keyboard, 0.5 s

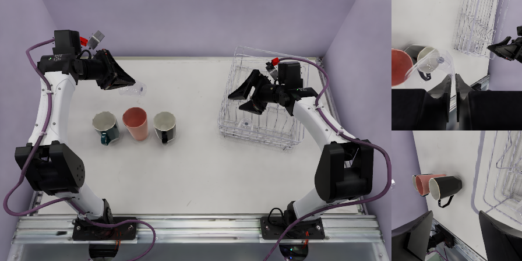R 146 763 544, -67 56 49, 60 79 -9, 65. L -199 669 551, 63 59 51, 67 -74 3, 6. Camera 968, 0 87 49, 100 -1 0

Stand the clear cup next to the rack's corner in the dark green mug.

R> d20 f19 s8 e3 l16 x1 L> a50 f24 s2 k1 e3 j16 x6
